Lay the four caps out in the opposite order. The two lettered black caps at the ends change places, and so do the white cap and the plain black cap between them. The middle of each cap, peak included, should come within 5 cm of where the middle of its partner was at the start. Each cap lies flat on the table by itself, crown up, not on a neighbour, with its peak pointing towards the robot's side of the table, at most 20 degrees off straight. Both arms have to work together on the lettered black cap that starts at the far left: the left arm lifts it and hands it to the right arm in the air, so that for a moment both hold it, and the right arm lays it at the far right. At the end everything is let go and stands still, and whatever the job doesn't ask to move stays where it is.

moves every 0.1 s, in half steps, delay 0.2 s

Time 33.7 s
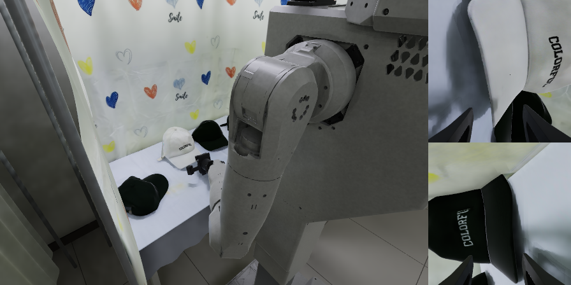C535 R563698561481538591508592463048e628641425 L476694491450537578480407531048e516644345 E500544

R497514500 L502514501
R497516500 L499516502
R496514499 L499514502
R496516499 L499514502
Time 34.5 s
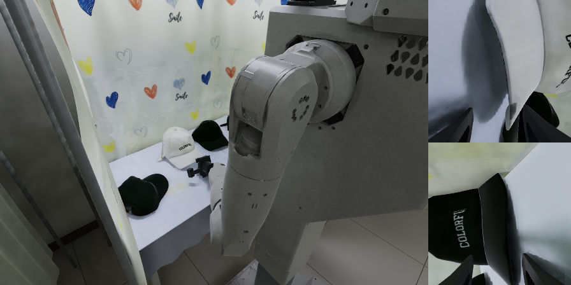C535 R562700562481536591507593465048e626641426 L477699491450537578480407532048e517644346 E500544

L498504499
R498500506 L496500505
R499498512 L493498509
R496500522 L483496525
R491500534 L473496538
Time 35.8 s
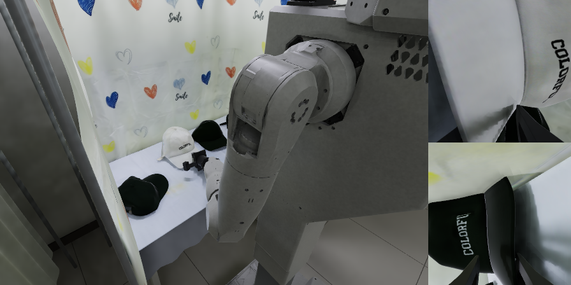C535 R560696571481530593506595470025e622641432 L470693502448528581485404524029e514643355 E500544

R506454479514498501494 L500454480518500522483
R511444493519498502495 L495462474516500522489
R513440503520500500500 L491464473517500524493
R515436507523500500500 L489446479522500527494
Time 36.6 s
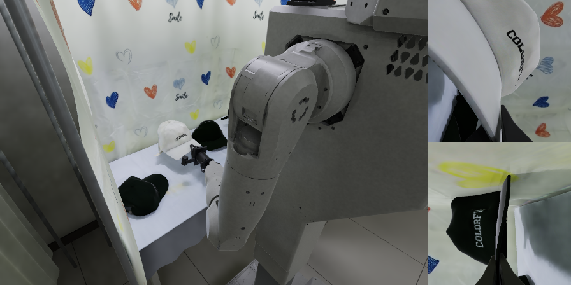C535 R562681567479510597502600491004e627641426 L468674498446492583513401499006e514644350 E500544

R500492503
R498494503
R499496502
hold
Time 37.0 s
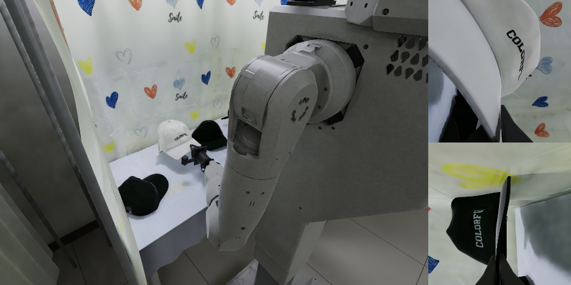C535 R562680568479509597503600491004e627641426 L468673498446491583513401498006e514644350 E500544

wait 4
L497502508
L492502514500498500495
L478504541498496499495
L471506566498494499495
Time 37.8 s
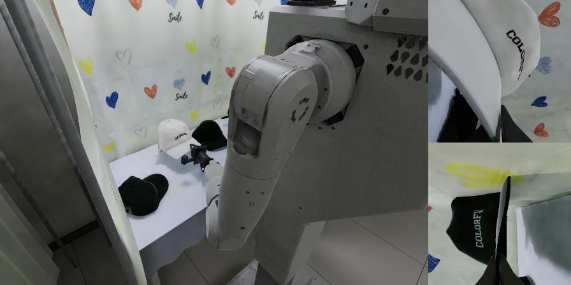C535 R562679568479508597503600492004e627641426 L468672498446490583514401498006e514643352 E500544

L457512591501494498495
L447510603501494498495
L456518592501494498495
L467524575
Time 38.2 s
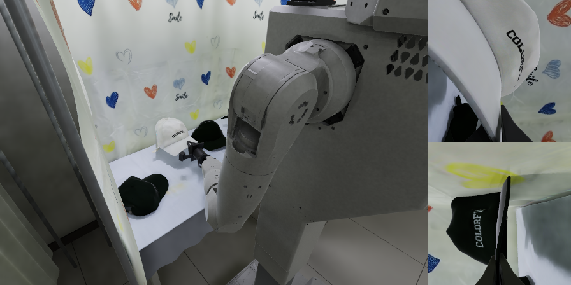C535 R562679568479508597503600492004e627641426 L462676510443491582515401500006e513641366 E500544

L487532546
L497538523498498496495
L502536504e492488527
L500526503e488492519
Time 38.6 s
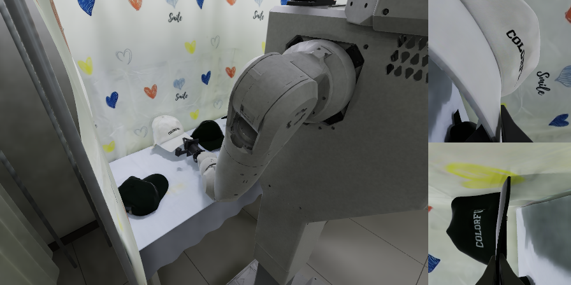C535 R562679568479508597503600492004e627641426 L455680523442490581515401499006e511634386 E500544

L499520502495500496495
L497518500490500490495
L500530497480498477540
L499544492473498466540
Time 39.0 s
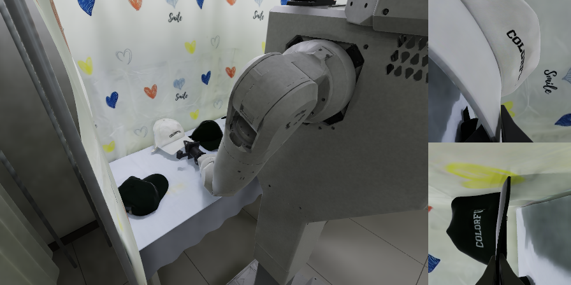C535 R562679568479508597503600492004e627641426 L456684524441492580513401500006e510632388 E500544

L505552484470498464535
L508548483470498464515e475512468
L509534485477498472500e474510472
L506520482482500478500
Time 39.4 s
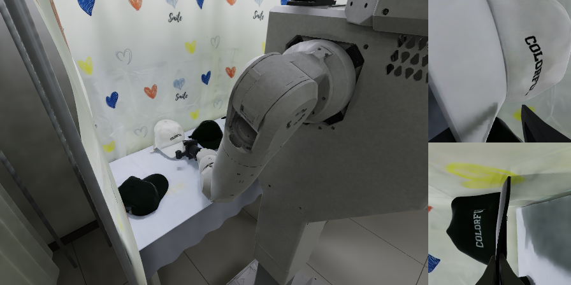C535 R562679568479508597503600492004e627641426 L456691523441521578491402519046e509634384 E500544

L513508470490500487500
L524506456495498494500
L533510432
L538512418
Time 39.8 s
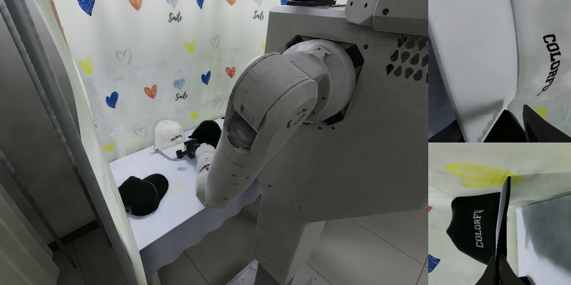C535 R562679568479508597503600492004e627641426 L458691521445535576479406528048e505636377 E500544

L524498397500498500500
L510488383
L498486366497496500500
L488490356497494500500
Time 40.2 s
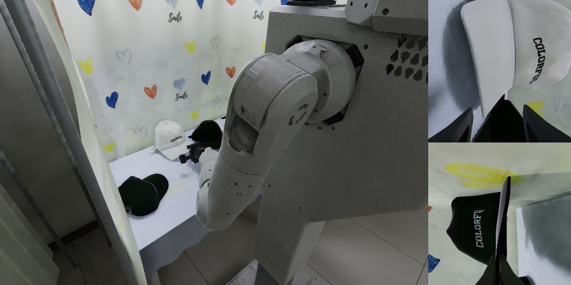C535 R562679568479508597503600492004e627641426 L463688506444535575478406527048e505641360 E500544

L479492354
L473496355498496499500
L462496354498494499500e502488364
L459498354497494500500e507482371
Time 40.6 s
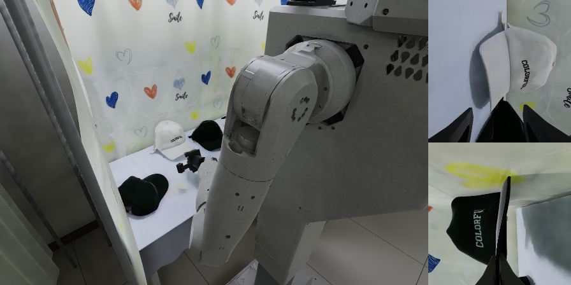C535 R562679568479508597503600492004e627641426 L462683481442533574479406526048e503642335 E500544

L463502355498496499500
L467500357500498500500
L466508362498496499500
L463504372
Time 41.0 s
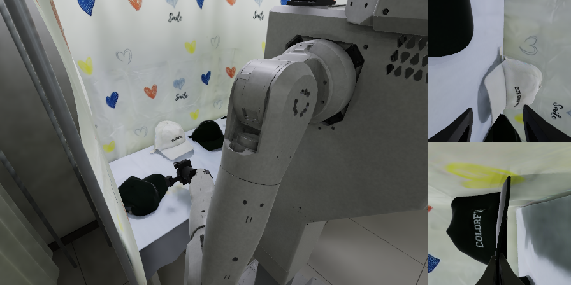C535 R562679568479508597503600492004e627641426 L452679456438531572480405524048e502638312 E500544

L476502400498498499500
L485502422e522476439
L496508454498498499500e529492467
L504508475
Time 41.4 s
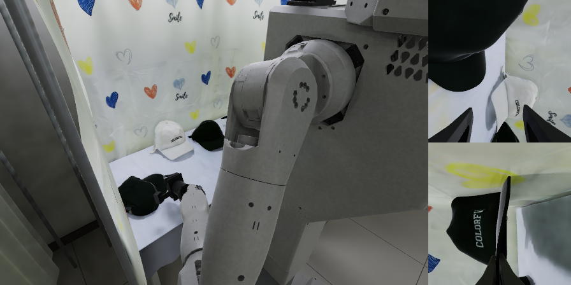C535 R562679568479508597503600492004e627641426 L444678434436530571480405523048e501631294 E500544

L513514490
L508508496
L506506499
L506506499
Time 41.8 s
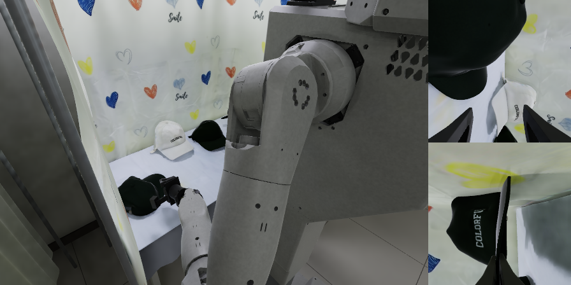C535 R562679568479508597503600492004e627641426 L443678429435530570481405523048e504630290 E500544

L504508498
L504506498
L503506500
L501504498
L501504498
L501504498
L500504500
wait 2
R496498495497506500497
R493494489494512501497
R472490471490524500497
R450492451487532500497
R429514442493540502497
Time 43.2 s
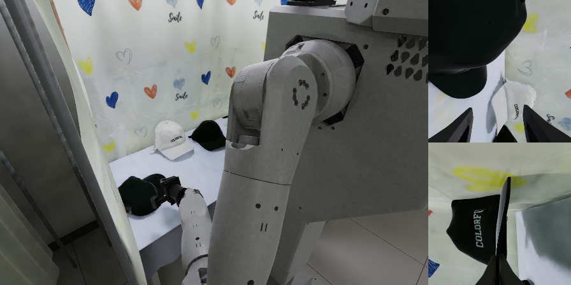C535 R563678567486511598504599490004e625642425 L443677429435530570480405523048e504630290 E500544

R410538440496542505497
R426558458499542502497e328502470
R439570468499540502497e328490483
R457564477500530500497e364486493
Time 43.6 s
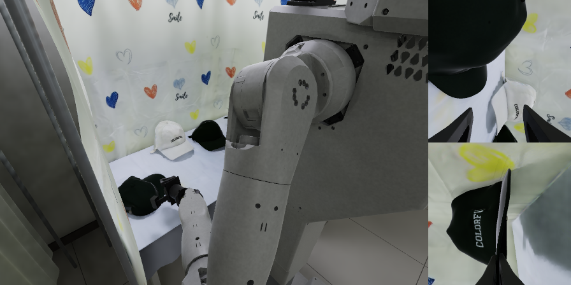C535 R553680558510513599501599486004e608643419 L443677429435530570480405523048e504630290 E500544

R467562484497518500497e401486504
R470542489496506502497
R486524499
R494524498495500504497
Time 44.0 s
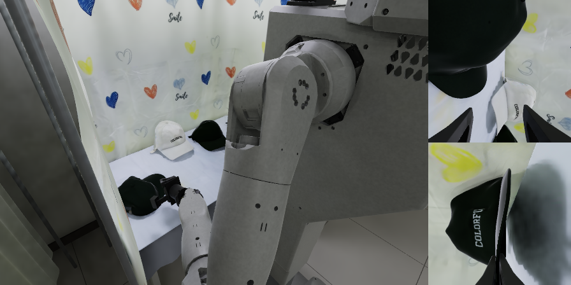C535 R547690555526513596499599487004e587642418 L443678429435530570480405523048e504630290 E500544

R501524496489500504497
R502530494481500508540
R504540495474502510540
R505538494475502509537
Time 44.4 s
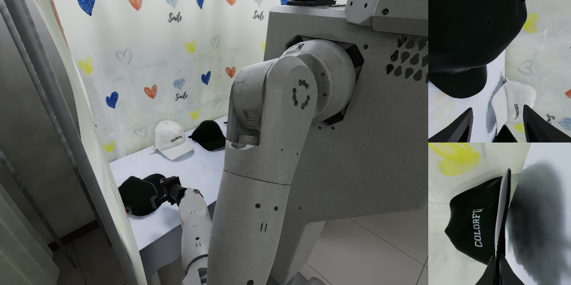C535 R546691556526515595497599485008e585641418 L443678429435530570480405523048e504630290 E500544

R503538492473502509517
R499530484478502508506
R500522480485502506500
R494516462491500505500
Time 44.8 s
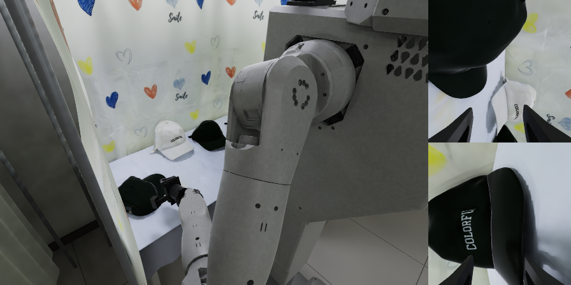C535 R546698555525533591492595468048e587642418 L443678429435530570480405523048e504630290 E500544

R487514445492500504500
R479504433496492502500e511508440
R464500426496484502500e520508435
R445490421496468502500
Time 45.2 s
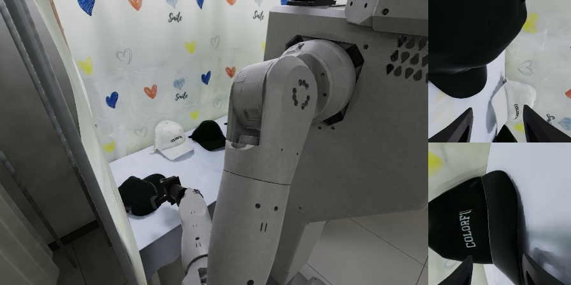C535 R546697550523536590491593465049e590642414 L443678429435530570480405523048e504630290 E500544

R438484424494456501500
R437476428498450499500
R440478431500450497500
R428482426500448497500
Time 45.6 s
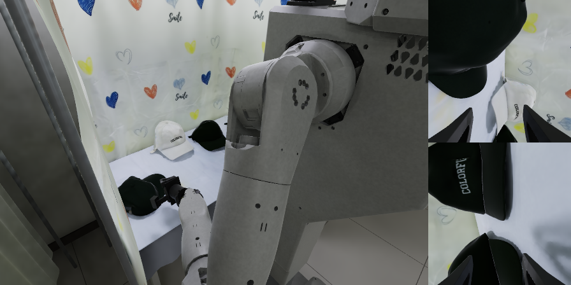C535 R530693534498538593498592462049e599644404 L443678429435530570480405523048e504630290 E500544

R418484423501448498500
R407490420500446500500
R408494426498446499500
R409498432500446497500
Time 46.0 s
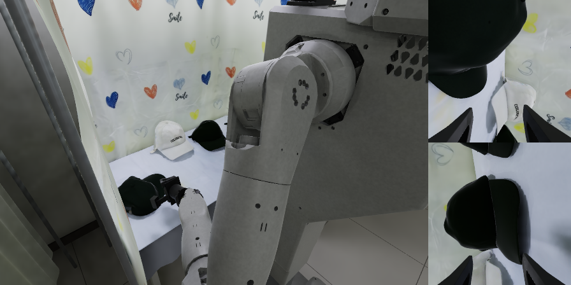C535 R515688519465537586512593465049e613644402 L443678429435530570480405523048e504630290 E500544

R408500436501448498500
R403502439501448498500
R400504440500446497500
R397512437500446497500
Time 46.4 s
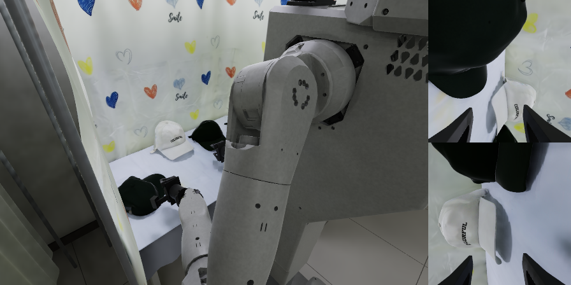C535 R495686503435536567524593473049e618644408 L443678429435530570480405523048e504630290 E500544

R399516444498446499500
R398518446498446499500
R397516447498446499500
R392516449500446500500
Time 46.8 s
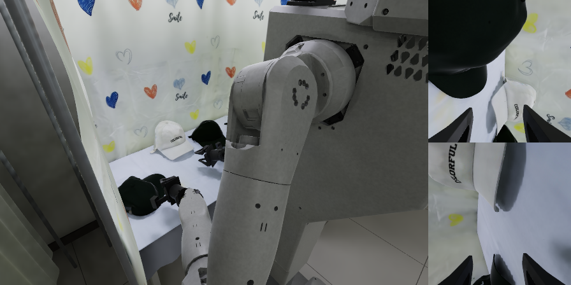C535 R474688489414537536534593486049e614643420 L443678429435530570480405523048e504630290 E500544

R399516454500450500500
R430510476498470499500
R433508476498470499500
R454508477500476500500
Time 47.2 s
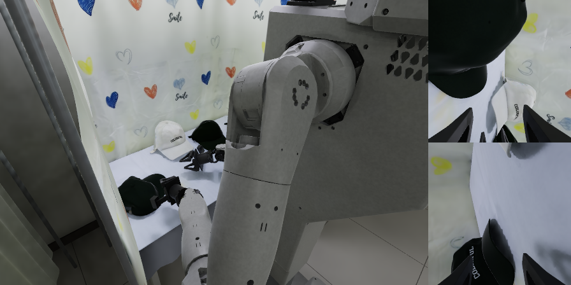C535 R455692478407537503537593499049e601641433 L443678429435530570480405523048e504630290 E500544

R452524473501470496500
R458510480501478498500
R457514484500476497500
R452506478500472500500
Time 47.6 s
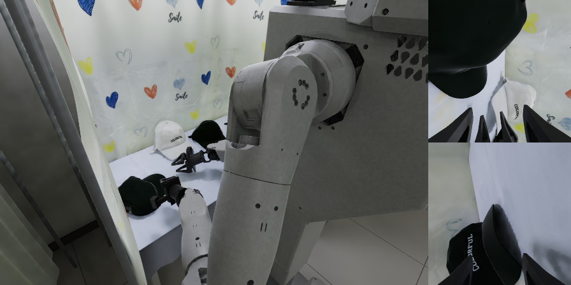C535 R447694472408537485536593505049e590637440 L443678429435530570480405523048e504630290 E500544

R465510486501478498500
R476500499501490498500
R487496500
R497506498
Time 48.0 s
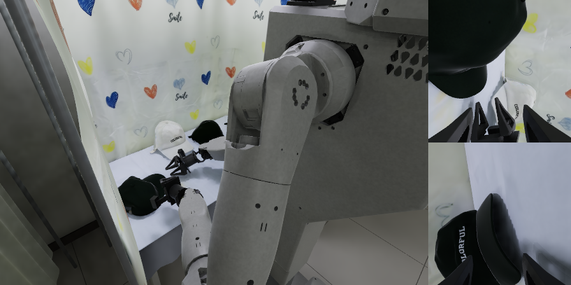C535 R439695468412537471535593512049e580633445 L443678429435530570480405523048e504630290 E500544

R502510497
R501510496
R501508496
R500508497
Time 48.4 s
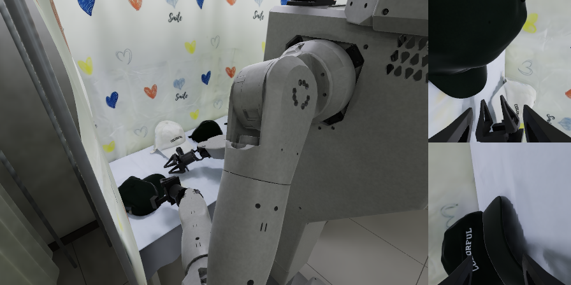C535 R438693469412536470534593512049e578632446 L443678429435530570480405523048e504630290 E500544

R500506497
R500504497
hold
hold
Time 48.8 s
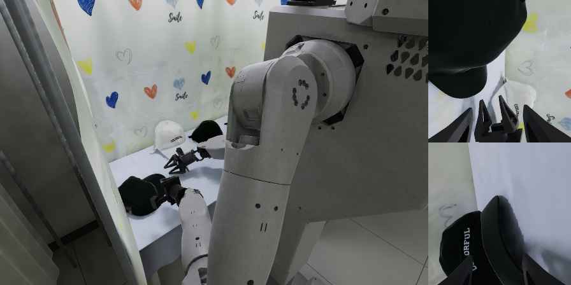C535 R438694469412537471535593512049e578632446 L443678429435530570480405523048e504630290 E500544

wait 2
R497506498
R495510494
R492512491
R491512493
R492512494
R492512494
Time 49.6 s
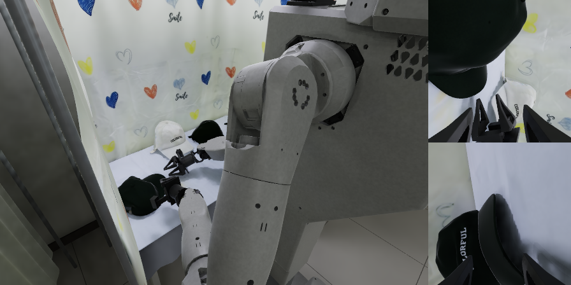C535 R438696467412537470536593511049e577632445 L443678429435530570480405523048e504630290 E500544

R491510495
R493510499
R496512502
R498514503
